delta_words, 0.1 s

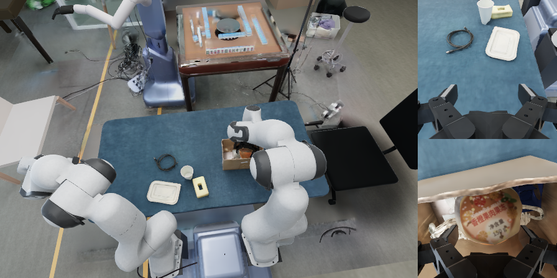R 188 1124 555, -2 96 -28, 99 -2 -14, 85. L -596 1037 387, 70 71 9, 13 0 -99, 85. Camera 1233, -2 86 50, 100 3 0

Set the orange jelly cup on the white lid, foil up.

R left 3 down 12 near 3 tipaway 0 open 1 L right 0 tipaway 0 open 1
